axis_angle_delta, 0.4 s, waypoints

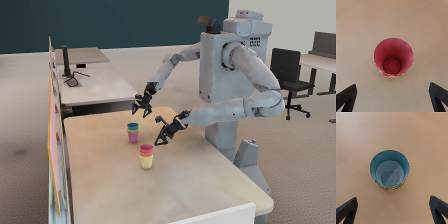R 536 -178 173, 58 45 -68, 61 -79 0, 89. L 536 252 174, 62 -38 -69, -52 -85 0, 88. Camera 997 1707 897, -32 -88 -34, -94 34 0

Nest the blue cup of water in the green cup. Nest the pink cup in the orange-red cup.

done
